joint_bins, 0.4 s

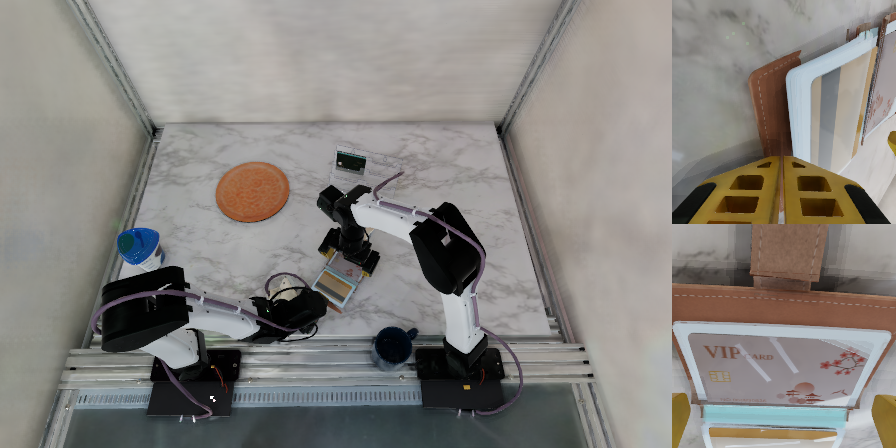R joints 43 115 82 -60 -8 69, 247 -49 30, -14 6 -99, -46 -89 1, 92. L joints -73 87 25 11 -23 -114, 150 15 13, 52 -45 -72, 55 -47 69, 0. Camera -173 -10 954, 51 -1 -86, -1 -100 1

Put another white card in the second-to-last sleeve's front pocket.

130 127 132 123 140 38 255 128 128 128 128 128 128 0
